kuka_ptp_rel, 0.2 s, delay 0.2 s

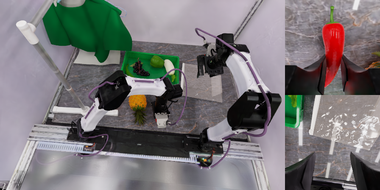R joints 1 88 82 -59 -4 -8, 333 -289 191, 41 9 -91, 19 -98 -1, 66. L joints -65 127 97 -67 14 106, 162 -61 30, -28 0 -96, -18 98 5, 23. Camera -184 13 837, 49 2 -87, 8 -100 2

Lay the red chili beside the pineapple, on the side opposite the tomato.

R: GRIP(66.0)
L: PTP_REL {A1 -0.03, A2 -0.07, A3 0.06, A4 -0.14, A5 -0.10, A6 0.00}
L: GRIP(0.0)
